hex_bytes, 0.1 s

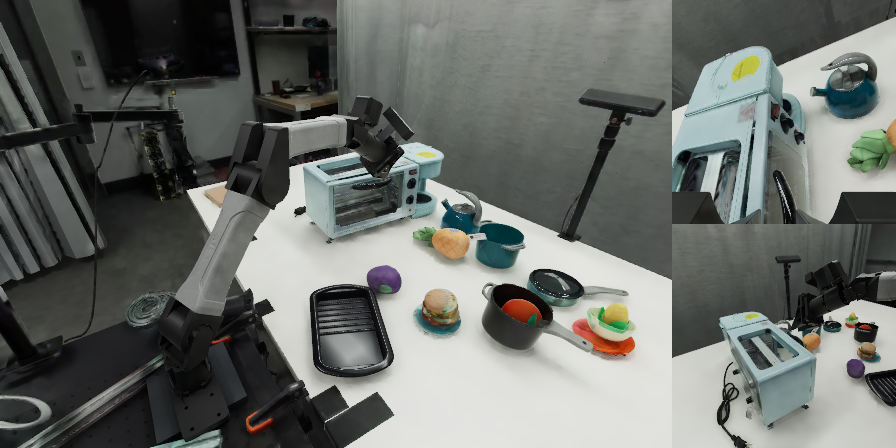R 116 345 897, 57 53 62, 43 45 -78, 30. Camera 564, -1 49 87, 100 3 0

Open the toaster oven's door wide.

7FC80080380080080095E
